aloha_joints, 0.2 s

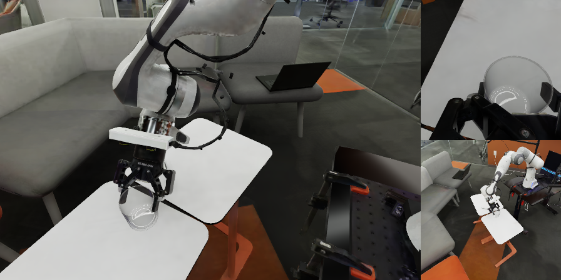R joints -6 57 5 -92 48 126 38, 606 119 69, -13 68 -72, 99 17 -2, 81. Camera 311 403 569, 30 -74 -61, -91 -41 4
[-0.111, 0.998, 0.085, -1.610, 0.845, 2.195, 0.672, 0.92]

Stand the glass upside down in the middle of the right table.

[0.013, 0.810, -0.041, -1.795, 0.745, 2.308, 0.857, 0.46]
